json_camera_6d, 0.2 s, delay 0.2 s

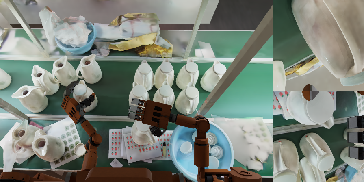R 60 168 1043, 16 30 94, 40 85 -34, 89, tips -131 -40 141, -193 -140 128, -171 -171 124, -145 -197 111. L -317 23 1231, 69 -34 63, -70 -12 70, 115, tips -131 43 141, -208 171 112, -182 201 110, -153 225 99. Camera 1271, -2 -47 -88
{"right": {"position": [0.060, 0.168, 1.043], "rotation": [0.903, -0.428, -0.013, 0.399, 0.851, -0.342], "gripper": 0.089, "thumb": [-0.131, -0.040, 0.141], "index": [-0.193, -0.140, 0.128], "middle": [-0.171, -0.171, 0.124], "ring": [-0.145, -0.197, 0.111]}, "left": {"position": [-0.317, 0.023, 1.231], "rotation": [0.159, 0.932, 0.325, -0.703, -0.124, 0.701], "gripper": 0.115, "thumb": [-0.131, 0.043, 0.141], "index": [-0.208, 0.171, 0.112], "middle": [-0.182, 0.201, 0.110], "ring": [-0.153, 0.225, 0.099]}}

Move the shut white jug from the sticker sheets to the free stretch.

{"right": {"position": [0.060, 0.168, 1.043], "rotation": [0.903, -0.429, -0.013, 0.399, 0.851, -0.342], "gripper": 0.089, "thumb": [-0.132, -0.041, 0.141], "index": [-0.193, -0.141, 0.128], "middle": [-0.171, -0.172, 0.123], "ring": [-0.145, -0.197, 0.111]}, "left": {"position": [-0.322, 0.013, 1.218], "rotation": [0.155, 0.929, 0.335, -0.663, -0.154, 0.732], "gripper": 0.114, "thumb": [-0.131, 0.043, 0.141], "index": [-0.207, 0.170, 0.112], "middle": [-0.182, 0.201, 0.110], "ring": [-0.153, 0.225, 0.099]}}
